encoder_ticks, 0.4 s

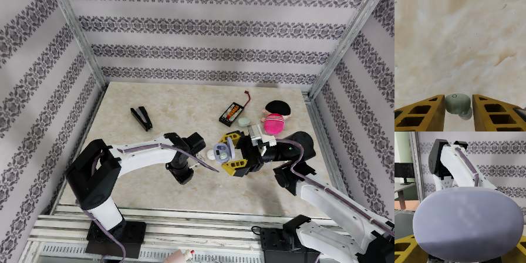R joints 28 61 34 47 -71 18, 152 -43 344, -17 98 11, 99 17 1, 58. L joints -44 97 62 -53 0 1, 201 90 57, 2 -2 -100, -74 -67 0, 22. Camera -122 17 837, 57 2 -82, 5 -100 1
2370,2736,2429,2578,1243,2252,58,1547,3153,2755,1443,2053,2065,22

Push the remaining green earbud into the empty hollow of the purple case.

2370,2736,2429,2578,1243,2252,51,1534,3273,2880,1415,2060,1490,19
